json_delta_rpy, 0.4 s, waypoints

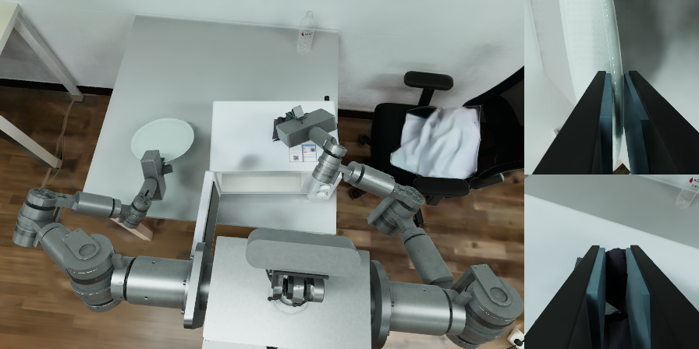R 545 2 111, 67 38 -64, 49 -87 0, 11. L 438 458 -107, 74 14 -65, -65 -11 -76, 6. Camera -37 54 1063, 37 2 -93, 10 -100 2

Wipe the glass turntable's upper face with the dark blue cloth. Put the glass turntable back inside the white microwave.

{"right": {"position": {"x": -0.2, "y": -2.0, "z": -1.2}, "rotation": {"roll": 0.8, "pitch": -0.8, "yaw": 0.7}, "grip": 0.00}, "left": {"position": {"x": 0.0, "y": 0.4, "z": 0.0}, "rotation": {"roll": 0.0, "pitch": 0.1, "yaw": 0.1}, "grip": 0.00}}
